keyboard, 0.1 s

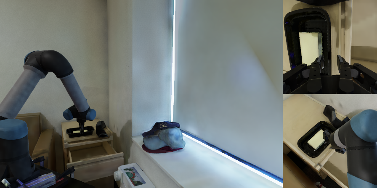R -482 474 1370, -18 91 38, 37 42 -83, 31. Camera 524, 0 12 99, 100 -1 0

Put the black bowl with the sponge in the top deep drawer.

> a1 f7 w3 x1
